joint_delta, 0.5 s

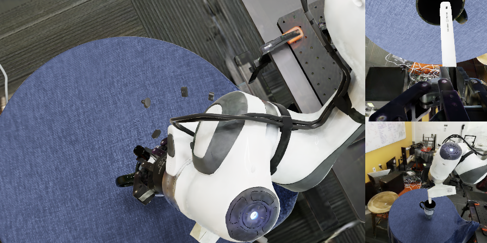R joints 7 3 5 -135 -48 135 111, 530 18 301, 23 -47 -85, 90 43 0, 16. Camera 543 178 1288, -9 -19 -98, -90 44 0

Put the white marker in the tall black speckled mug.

R533610500503322492710485
